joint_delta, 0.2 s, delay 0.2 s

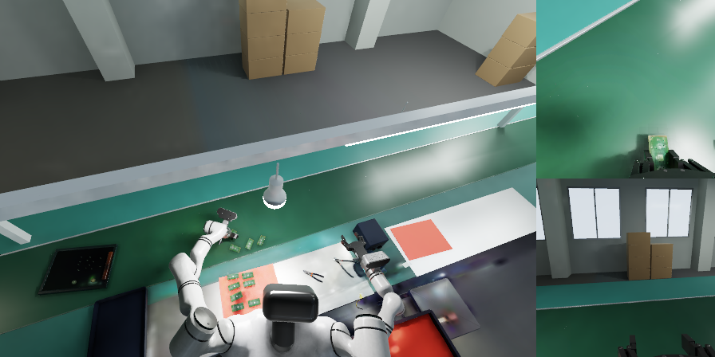R joints -10 121 -55 -103 -103 -60 118, 419 -334 226, 93 24 -28, 25 -97 0, 64. L joints -49 -96 115 43 120 54 -175, 502 236 25, 36 -12 -93, -34 -94 -1, 27. Camera -78 63 1262, 62 -1 -78, 3 -100 3

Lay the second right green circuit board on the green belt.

L495485496466490483523514
